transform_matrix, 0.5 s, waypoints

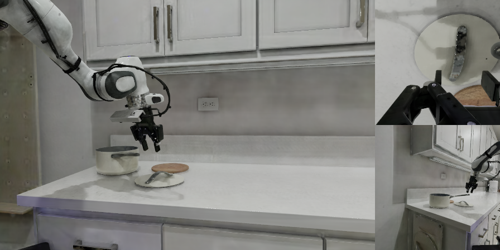R 542 150 143, 29 10 -95, -35 94 -1, 55. Camera 108 -673 276, 59 80 -5, 80 -59 -1
matrix: -0.892 -0.349 0.288 0.542 -0.336 0.937 0.096 0.150 -0.303 -0.011 -0.953 0.143; gripper: 0.055

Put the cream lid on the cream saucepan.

matrix: -0.890 -0.348 0.293 0.547 -0.331 0.937 0.107 0.155 -0.312 -0.002 -0.950 0.145
